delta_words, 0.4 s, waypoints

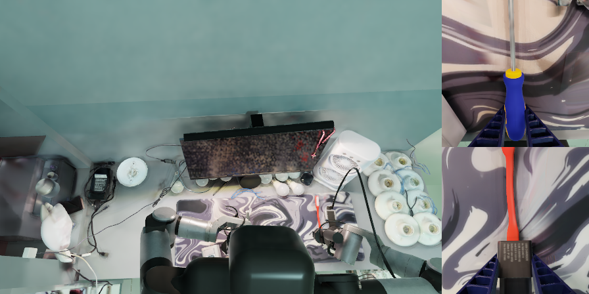R 411 1254 150, 1 96 29, 100 0 -3, 37. L 43 1257 78, 0 100 -5, 100 0 4, 23. Camera 1274, -2 91 41, 100 2 0

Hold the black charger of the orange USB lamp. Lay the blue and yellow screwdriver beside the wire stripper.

R right 2 up 11 tipaway 0 close 37 L right 1 up 60 away 1 tipaway 0 close 23
